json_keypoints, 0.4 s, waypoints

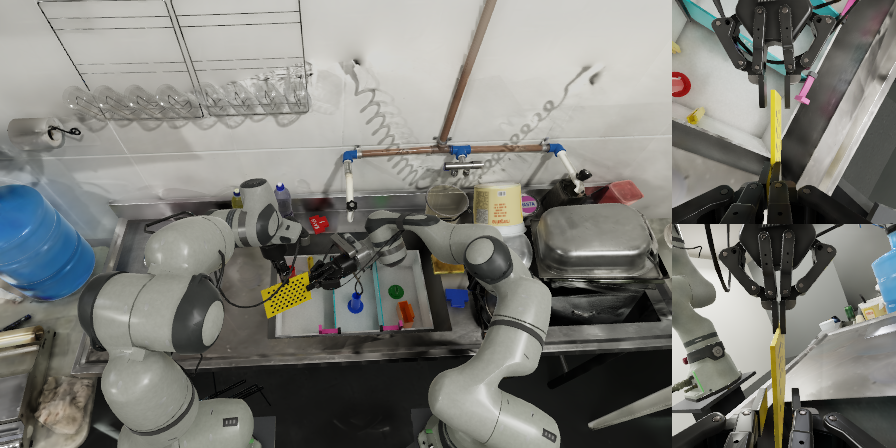R 447 78 80, -49 87 4, 81 47 -36, 25. L 434 145 145, -32 -15 -93, -81 -47 35, 4. Camera -122 16 1250, 56 -3 -83, -5 -100 0
{"right": {"points": [504.9, -27.1, 75.0, 428.3, 67.2, 87.6, 464.9, 88.2, 71.5]}, "left": {"points": [472.6, 162.5, 257.2, 424.1, 138.8, 149.3, 443.8, 150.2, 140.7]}}

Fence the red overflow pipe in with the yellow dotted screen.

{"right": {"points": [528.4, -95.4, 83.7, 456.4, 2.8, 93.1, 493.8, 21.4, 75.2]}, "left": {"points": [472.9, 163.1, 257.1, 426.1, 140.3, 148.5, 442.4, 149.7, 141.4]}}
